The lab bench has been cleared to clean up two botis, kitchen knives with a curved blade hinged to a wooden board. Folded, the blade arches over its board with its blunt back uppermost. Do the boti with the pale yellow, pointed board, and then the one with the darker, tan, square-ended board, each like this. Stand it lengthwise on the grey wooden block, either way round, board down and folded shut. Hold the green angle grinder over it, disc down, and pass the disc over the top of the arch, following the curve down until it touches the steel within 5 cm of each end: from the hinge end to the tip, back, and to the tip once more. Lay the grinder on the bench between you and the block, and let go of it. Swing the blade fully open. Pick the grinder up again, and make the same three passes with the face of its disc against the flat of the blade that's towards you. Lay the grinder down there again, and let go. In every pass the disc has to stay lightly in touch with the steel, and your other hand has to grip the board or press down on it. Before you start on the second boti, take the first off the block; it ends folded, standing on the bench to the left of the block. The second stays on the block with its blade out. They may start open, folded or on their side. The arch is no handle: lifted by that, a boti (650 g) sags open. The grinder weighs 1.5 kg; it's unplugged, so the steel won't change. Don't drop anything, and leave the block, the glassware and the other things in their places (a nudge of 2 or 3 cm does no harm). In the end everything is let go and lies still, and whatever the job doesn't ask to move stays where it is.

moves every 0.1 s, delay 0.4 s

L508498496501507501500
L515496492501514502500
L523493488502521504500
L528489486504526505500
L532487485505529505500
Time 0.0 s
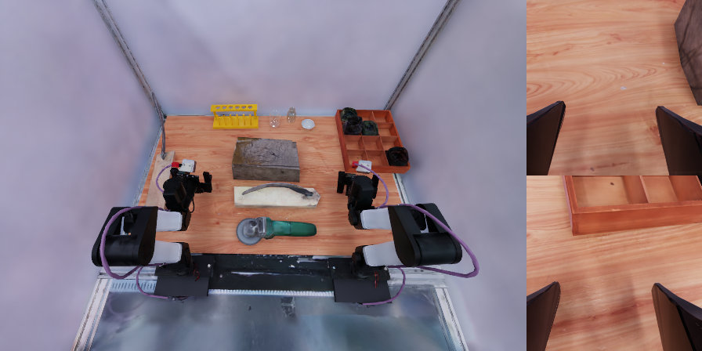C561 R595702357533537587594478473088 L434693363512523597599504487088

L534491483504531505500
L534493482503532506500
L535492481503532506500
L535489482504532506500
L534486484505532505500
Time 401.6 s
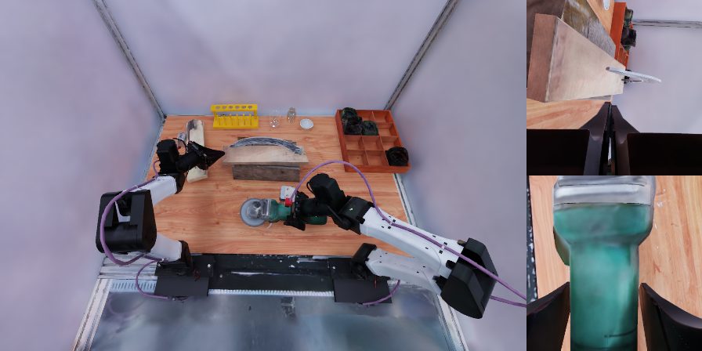C561 R517683314419557516514492599063 L460670373565524572526404509000

R483519484494488506490 L496468508535516513500
R485516482493488505490 L497470507536517514500
R486516482493488505490 L498471505536517514500
R486516481492488504490 L498472505536518514500
R487517481492488504490 L497474505536518514500
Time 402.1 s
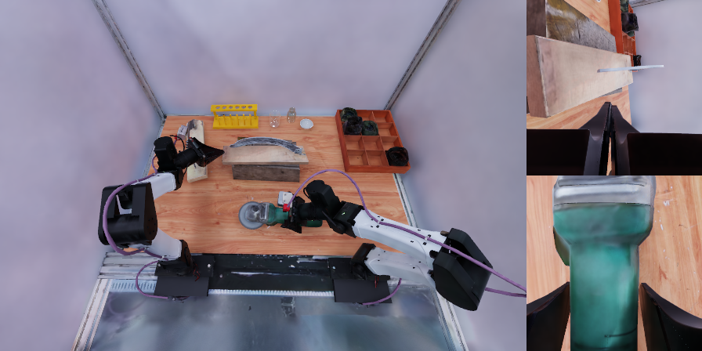C561 R515691314418555516513491599063 L460668374573517566535408484000

R488517481492488504490 L497475505536517515500
R489511482493489505490 L497477504536517515500
R488501486496490506490 L498479503535517514500
R485490492499492509490 L498482503533517514500
R483482498501493510490 L498485503531517514500
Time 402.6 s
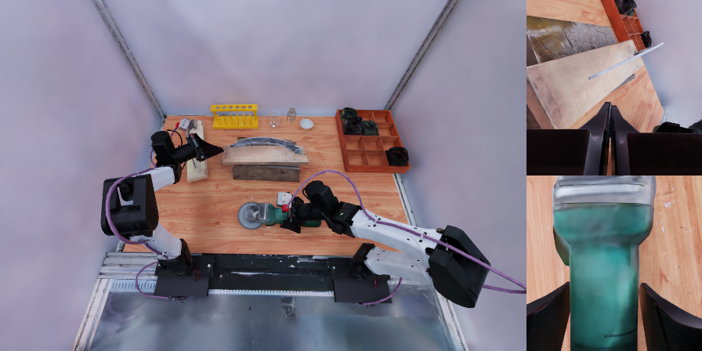C561 R515693314418555514512492599063 L460666375583510555541422452000

R484482500502494510490 L498487502530517514500
R486483503503496509490 L499488501529517514500
R488484505504498508490 L500490500528517513500
R489484508505499507490 L502493498527517513540
R489485509505500507490 L503495497526518512540
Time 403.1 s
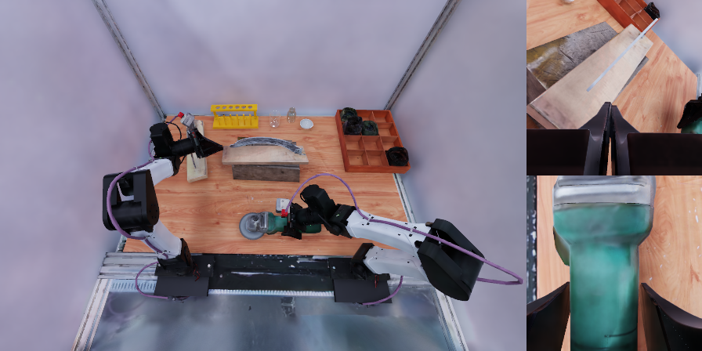C561 R515699309419558505506500600063 L460664376591508542540450423000

R490486510506500506490 L505496494525518512540
R490486510506500506490 L509497492524519511540
R491486510506501506490 L513497488524519510540
R491487510506501506490 L513496488522517509533
R491487510506501506490 L510494489518513507510
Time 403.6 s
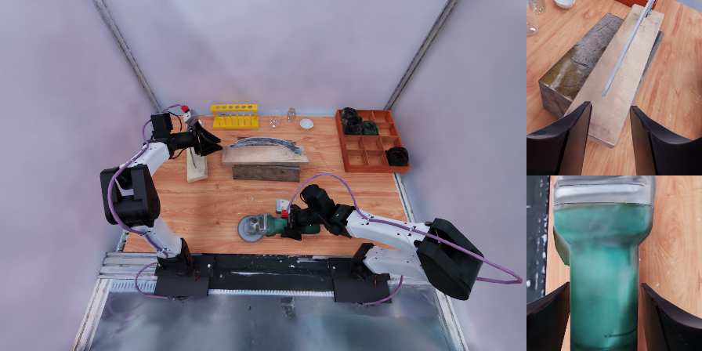C561 R514698307417556501503502600063 L459663379595515529531483407040

R491487510506500506490 L508493492518511507505
R491487510506500505490 L507492496518511507500
R492488509505500505490 L507491499517509506500
R492488509505500505490 L507491500515509506500
R493490508505500505490 L506491499514508505500
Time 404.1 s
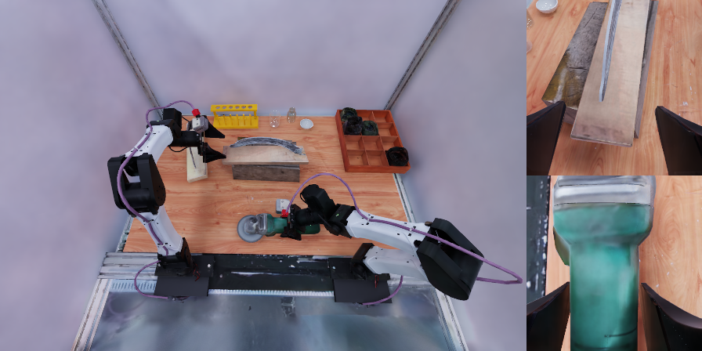C561 R514698308417556501503502600063 L463666377596523514513508401087

R494491507505500504490 L504489501511506503500
R494492506505500504490 L502488501507503501500
R494492506504500504490 L501488501504501500500
R494492507504500504490 L501487501503501499500
R494492507504500504490 L501486501503501499500
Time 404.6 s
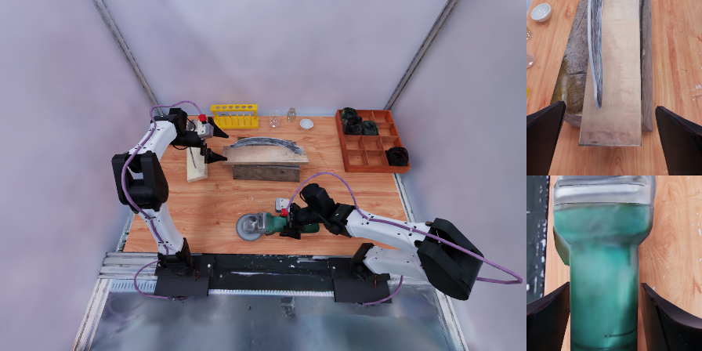C561 R513697308417555502503501600063 L465668377595529508500525403087

R494492506504500504490 L501486501
R494492506504500504490 L501487502
R494492506504500504490 L501491501
R494492506504500504490 L501494500
R494492506504500504490 L501496499
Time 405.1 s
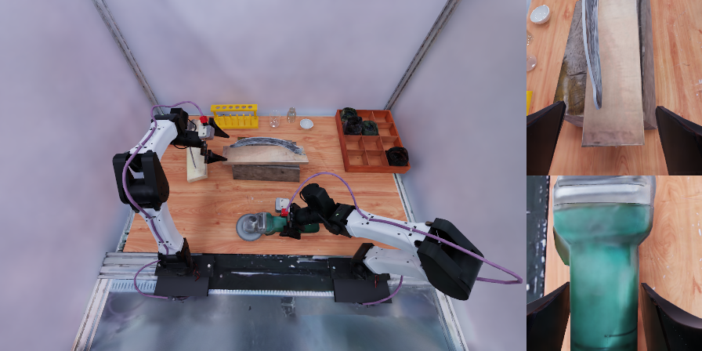C561 R513697308417555502503501600063 L465667377595531507498529404087

R494492506504500504490 L501497499
R494492506504500504490 L501497500
R494492506504500504490 L501497500
R494492506504500504490 L501497500
R494492506504500504490 L501497500
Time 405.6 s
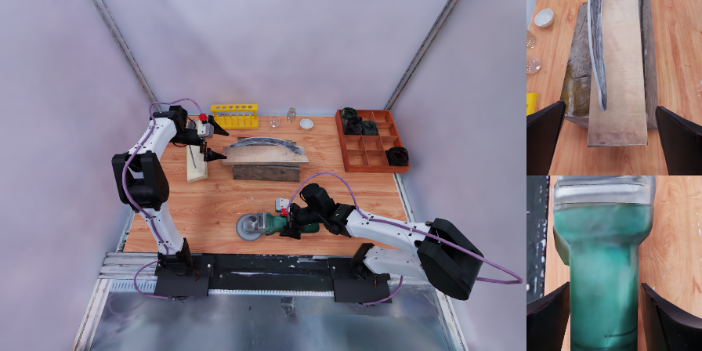C561 R513697308417555502503501600063 L465665377595531507497530405087

R494492506504500504490 L501498500
R494492505504500504490 L501498500
R494493505504500504490
R494493505504500504490
R494493506504500504490
R494497506504500504490
R494502506504500505490
